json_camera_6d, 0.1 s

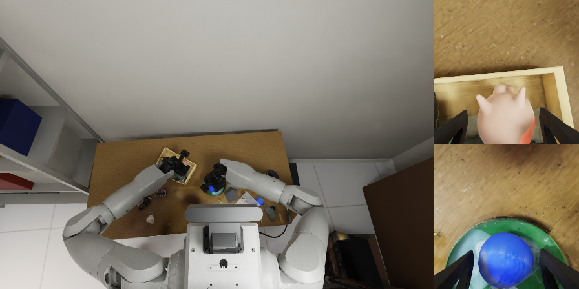R -30 248 1308, -26 64 72, -71 -63 30, 63. L -198 126 1342, 28 3 96, 81 52 -25, 69. Camera 1315, 1 -43 -90
{"right": {"position": [-0.030, 0.248, 1.308], "rotation": [-0.649, 0.435, -0.624, -0.714, -0.631, 0.303], "gripper": 0.063}, "left": {"position": [-0.198, 0.126, 1.342], "rotation": [0.511, -0.851, -0.123, 0.814, 0.525, -0.248], "gripper": 0.069}}

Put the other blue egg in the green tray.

{"right": {"position": [-0.029, 0.236, 1.279], "rotation": [-0.648, 0.437, -0.624, -0.715, -0.631, 0.301], "gripper": 0.063}, "left": {"position": [-0.198, 0.119, 1.326], "rotation": [0.511, -0.850, -0.129, 0.815, 0.527, -0.242], "gripper": 0.070}}
